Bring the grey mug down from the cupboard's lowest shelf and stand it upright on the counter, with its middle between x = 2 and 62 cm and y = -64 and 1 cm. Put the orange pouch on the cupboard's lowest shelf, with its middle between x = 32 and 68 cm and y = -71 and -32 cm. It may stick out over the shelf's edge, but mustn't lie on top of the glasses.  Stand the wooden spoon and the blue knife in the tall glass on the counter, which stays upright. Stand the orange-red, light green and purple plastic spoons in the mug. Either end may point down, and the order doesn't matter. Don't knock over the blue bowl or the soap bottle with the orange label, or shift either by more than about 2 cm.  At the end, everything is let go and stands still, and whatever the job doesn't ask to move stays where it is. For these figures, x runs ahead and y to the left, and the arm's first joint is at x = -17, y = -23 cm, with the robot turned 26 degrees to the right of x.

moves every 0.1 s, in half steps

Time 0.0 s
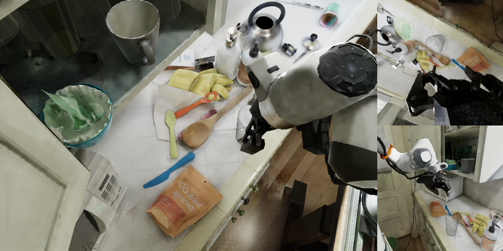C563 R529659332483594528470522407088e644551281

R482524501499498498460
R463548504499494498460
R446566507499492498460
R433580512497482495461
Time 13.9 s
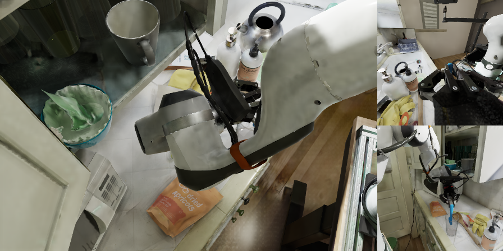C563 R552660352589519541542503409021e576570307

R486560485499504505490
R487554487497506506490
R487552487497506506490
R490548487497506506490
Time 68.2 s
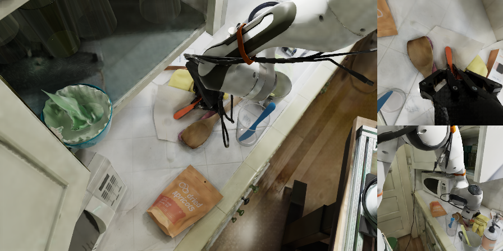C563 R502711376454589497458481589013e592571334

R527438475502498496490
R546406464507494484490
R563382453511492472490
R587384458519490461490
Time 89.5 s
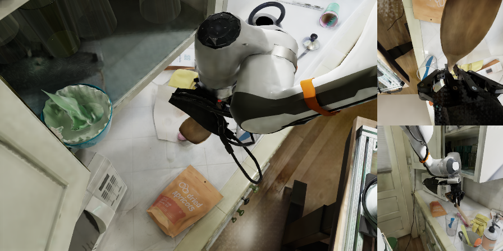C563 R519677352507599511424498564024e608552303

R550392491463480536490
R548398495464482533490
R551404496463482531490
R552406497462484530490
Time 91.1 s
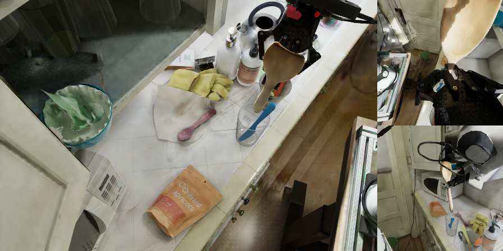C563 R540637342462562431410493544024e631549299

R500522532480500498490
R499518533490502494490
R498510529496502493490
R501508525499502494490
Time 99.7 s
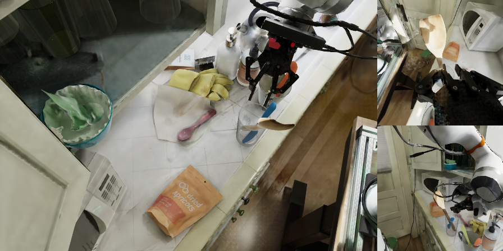C563 R541667352464560428409493540036e611554316

R522430573543482493500
R514442564549478492500
R505458553553476492500
R495474543555476491500
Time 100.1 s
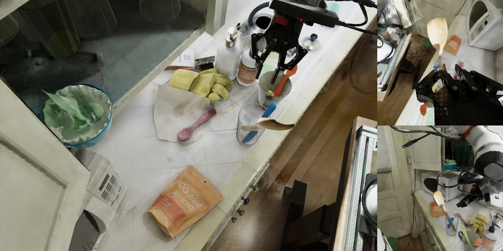C563 R544657361473575440405488528036e617551310

R486484536555474491500
R482486532555474491500
R482488529553474492500
R486494520538482494500
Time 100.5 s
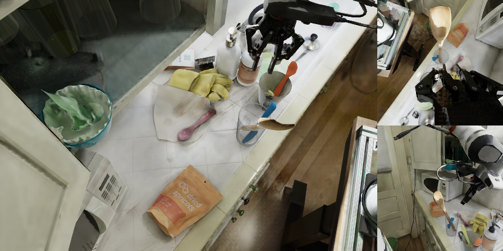C563 R542653366483589458402487513036e621550305

R493500511524490497500
R498508508513496499500
R501512509509498499500
R501514509506498499500
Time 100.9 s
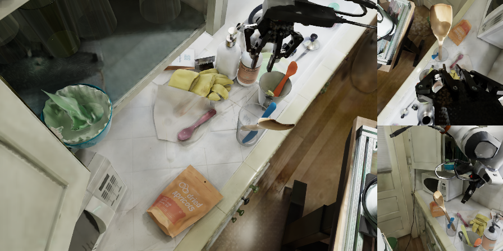C563 R541653366484591462401487510036e623549303

R500512507506498499500
R499510505506498499500
R498506504
hold
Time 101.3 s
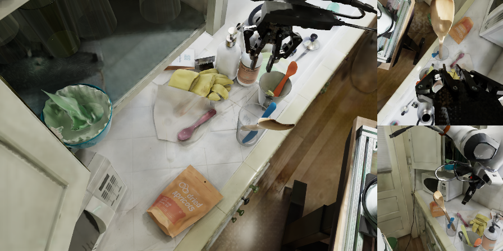C563 R541654367485592465401487509036e623549303

hold
hold
hold
hold
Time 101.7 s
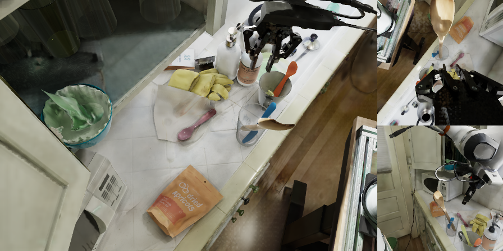C563 R541654367485593465401487509036e623549303

hold
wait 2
R480516486503494501500
R460536472507490500500
R445552463512486500500
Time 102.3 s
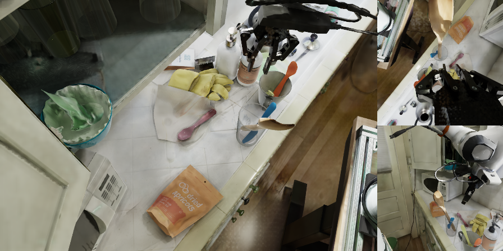C563 R539656365485593467401487506036e623549303

R444552449519476496500
R449546444526468494500
R458532446530462492500
R467518448531460493500
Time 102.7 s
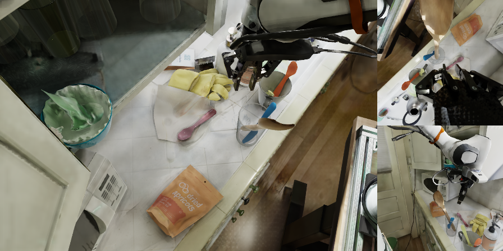C563 R531662357493597477401490488036e621549301

R471508452530458492500
R475502454530458492500
R473500458528458488500
R469502463527458486500
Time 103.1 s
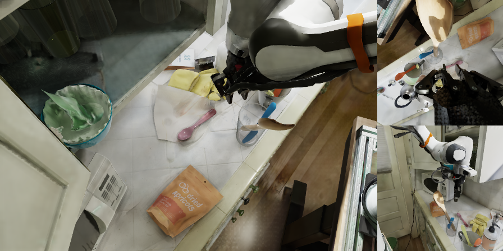C563 R526662350502600492406499466036e620549299

R466506467525456483500
R462508471524456481500
R457514474521456481500
R454518476521458476500
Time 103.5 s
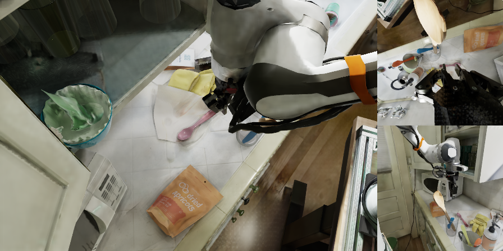C563 R521662344509599508417511446036e618549297

R455526478519458473500
R457530479518458471500
R462534478517458469500
R464536479516458468500
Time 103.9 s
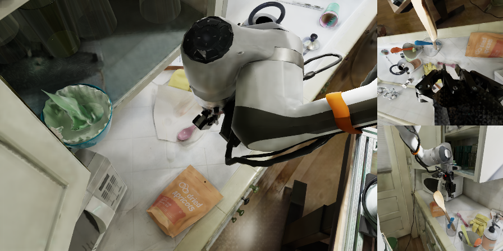C563 R516665340516596522432527432036e611551298

R469538479515456466500
R470540481515456466500
R472544484512454465500
R474548487512452465500
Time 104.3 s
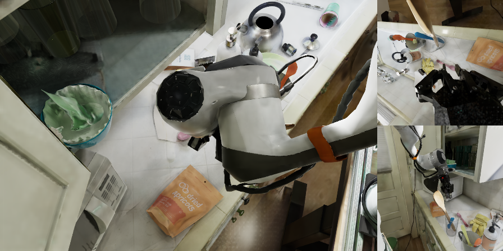C563 R512670336522591535452542423036e603553298

R475552494511452463500
R476554498510452462500
R475556505507452461500
R475558513505452462500
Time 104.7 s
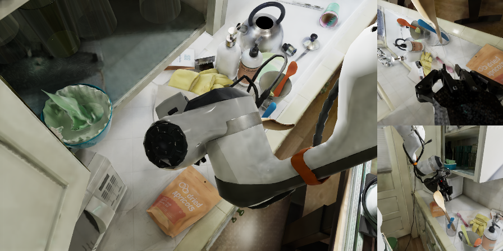C563 R509677335525585547478552418036e595557298

R475562524503454461500
R475564533500454461500
R475566548497454460500
R472568558494454459500
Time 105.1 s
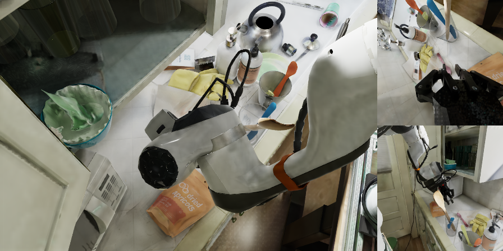C563 R506685339525579555505556417036e587561300

R472568567490454459500
R472570575486456460500
R476572573481458460500
R476570565479460464500
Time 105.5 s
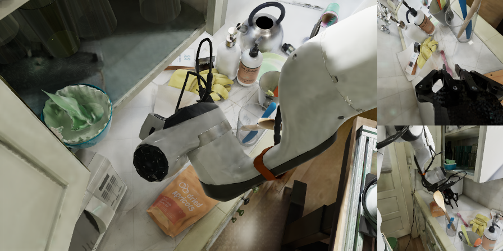C563 R504693348527577558532549419036e580566304

R480558549481470472500
R486552539480472474500
R488546530479474476500
R490544527479476476500
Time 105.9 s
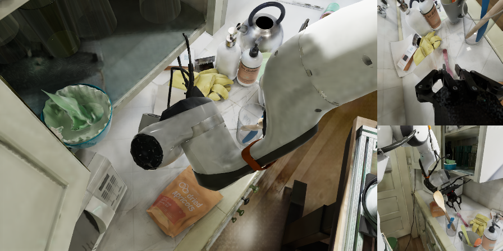C563 R503698353529578556548539421036e576570307

R490538522482482481500
R491538517483484482500
R493538511481486483500
R496538509480486482500
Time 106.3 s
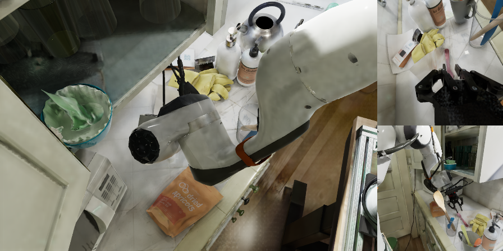C563 R503701356530578555557532424036e574572309

R498538508480486482500
R498540508478486483500
R498534504480492486500
R498528501484496489500
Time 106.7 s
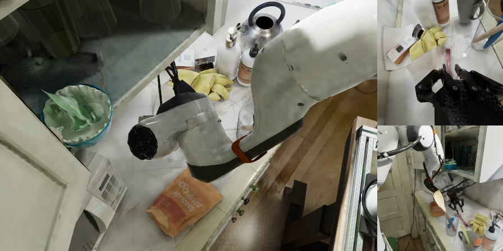C563 R503703358531578554563525427036e573574311

R498524497486498492500
R499520494487500494500
R499520494487500494500
R500518496488502495500
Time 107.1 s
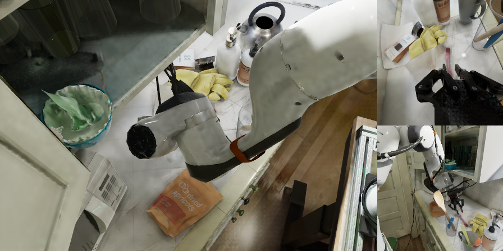C563 R502704357532579552564523427036e573575311

R502516499490502494500
R503512501494502497500
R502506499
hold
